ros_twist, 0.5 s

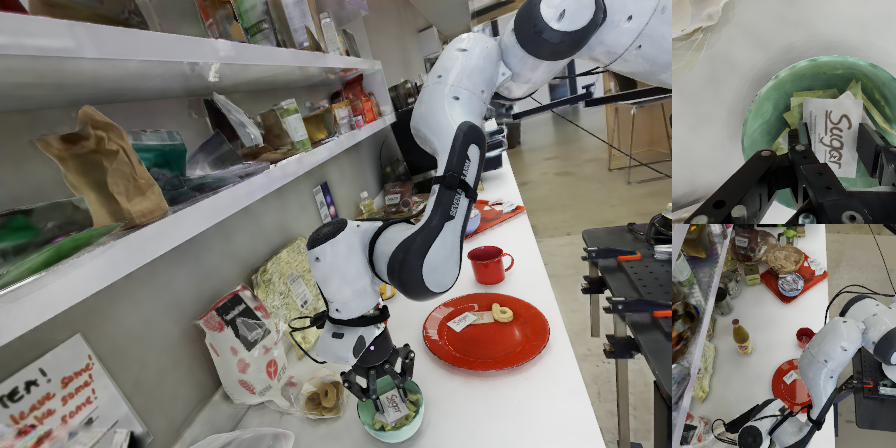R 585 352 53, 0 -1 -100, -80 -59 0, 38. Camera 346 746 537, 48 -83 -29, -87 -40 -31

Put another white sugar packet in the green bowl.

twist: {linear: {x: 0.001, y: 0.000, z: -0.002}, angular: {x: -0.01, y: 0.00, z: 0.00}}
gripper: {position: 0.006}
